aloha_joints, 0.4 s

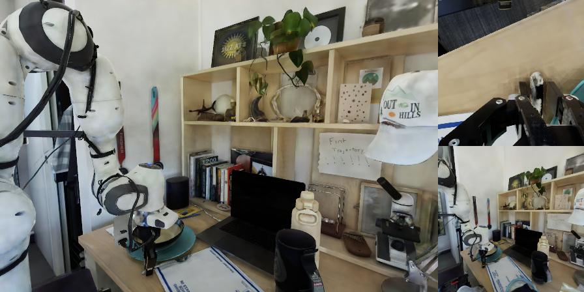R joints 16 5 0 -164 17 170 13, 331 88 15, -4 6 -100, 26 96 5, 28. Camera 73 -536 498, 67 74 -12, 74 -67 1
[0.271, 0.095, 0.009, -2.871, 0.294, 2.963, 0.229, 0.31]

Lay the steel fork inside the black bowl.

[0.269, 0.102, 0.015, -2.868, 0.298, 2.967, 0.227, 0.32]
